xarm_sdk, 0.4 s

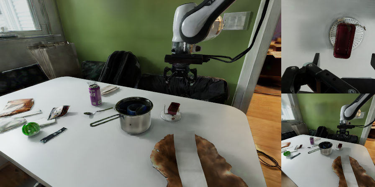R 612 39 154, -2 1 -100, 86 52 -1, 87. Camera 242 575 434, 70 -57 -43, -64 -77 -3
arm.set_servo_cartesian([611.7, 38.9, 153.8, -179.4, -1.0, 121.0])
arm.set_gripper_position(845)

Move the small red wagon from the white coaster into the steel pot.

arm.set_servo_cartesian([628.3, 36.2, 137.3, -179.8, -0.1, 117.7])
